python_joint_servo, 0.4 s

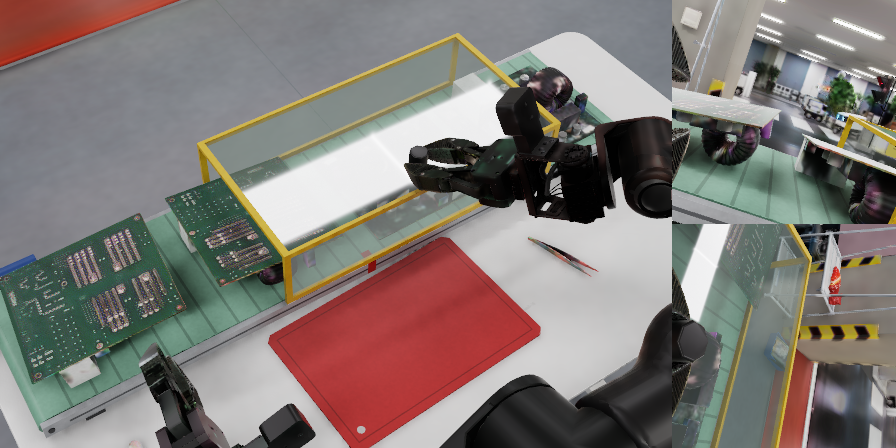R joints -40 -41 59 -105 -60 19 -28, 593 -53 160, 84 39 -38, 43 -90 0, 28. L joints 13 65 -25 -101 -11 6 35, 496 384 120, 99 -9 -8, -10 -33 -94, 34. Camera -175 512 1128, 57 -32 -76, -49 -87 0
right.servo_j([-0.690, -0.721, 1.028, -1.830, -1.053, 0.323, -0.495])
right.gripper.move(0.028)
left.servo_j([0.225, 1.129, -0.441, -1.770, -0.198, 0.110, 0.603])
left.gripper.move(0.034)

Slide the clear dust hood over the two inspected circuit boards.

right.servo_j([-0.619, -0.852, 0.936, -1.845, -1.055, 0.288, -0.374])
right.gripper.move(0.018)
left.servo_j([0.170, 1.107, -0.486, -1.581, -0.339, 0.048, 0.679])
left.gripper.move(0.032)
